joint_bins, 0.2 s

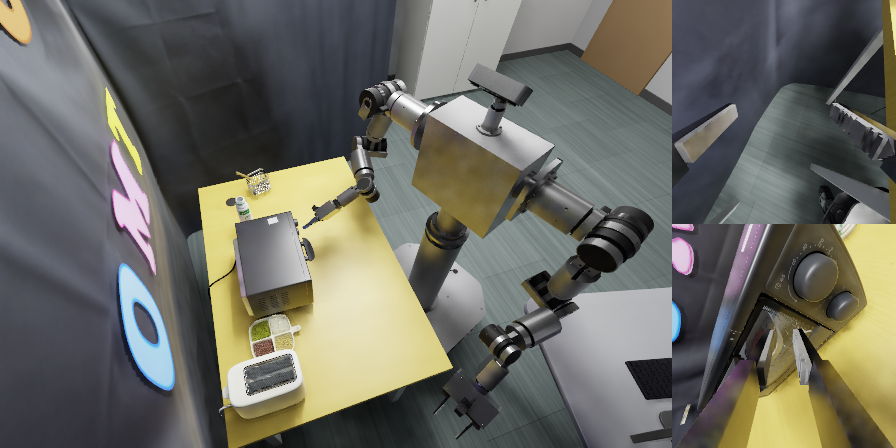R joints 96 -73 29 96 -50 -73 -31, 427 -383 164, 85 -23 -47, -52 -37 -77, 16. L joints -79 -90 105 -98 23 42 -24, 501 445 71, 74 3 -67, 2 -100 -3, 78. Torso joints 12. Base. Camera 877 365 1283, -39 -48 -79, -78 63 0

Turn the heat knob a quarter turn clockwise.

124 124 114 100 91 112 102 108 128 128 128 128 128 128 128 254 128 128 128 128
